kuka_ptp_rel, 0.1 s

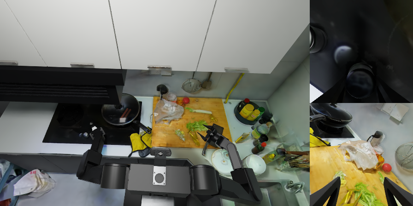R joints 2 54 2 -101 -25 41 -1, 397 -295 241, 67 69 -26, 73 -55 40, 63. L joints 14 -38 -15 70 47 38 -54, 423 497 4, 30 25 -92, 62 -78 -1, 42. Camera -183 26 1368, 57 1 -82, 4 -100 2

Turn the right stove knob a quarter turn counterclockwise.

R: GRIP(63.5)
L: PTP_REL {A1 1.95, A2 2.87, A3 1.68, A4 -1.73, A5 -2.25, A6 7.25, A7 -0.05}
L: GRIP(30.9)
